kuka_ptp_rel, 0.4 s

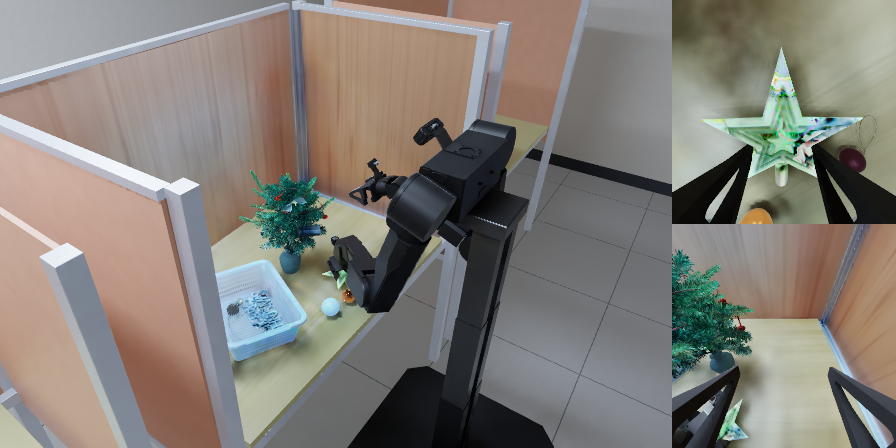R joints 1 6 -1 -113 -5 -1 42, 446 -233 286, 93 -1 -36, 0 -100 3, 99. L joints 19 7 -41 60 13 8 -64, 394 -67 25, 19 -19 -97, -51 -86 7, 66. Camera -400 1078 1197, 49 -67 -56, -81 -59 0

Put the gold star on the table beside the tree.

R: GRIP(99.2)
L: PTP_REL {A1 -0.07, A2 0.13, A3 0.06, A4 0.01, A5 -0.15, A6 0.47, A7 -0.03}
L: GRIP(100.0)
